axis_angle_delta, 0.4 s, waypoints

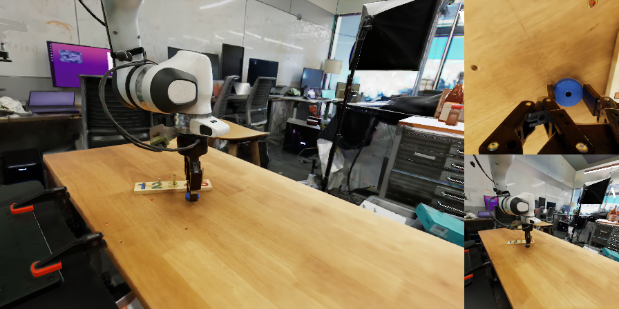R 473 -20 24, 1 -1 -100, 44 90 0, 37. Camera 125 -511 335, 67 68 -31, 73 -68 8

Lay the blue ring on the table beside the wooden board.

position: -0.5 0.0 6.4; rotation: 0.24 0.97 0.01 0.9; gripper: 2.4
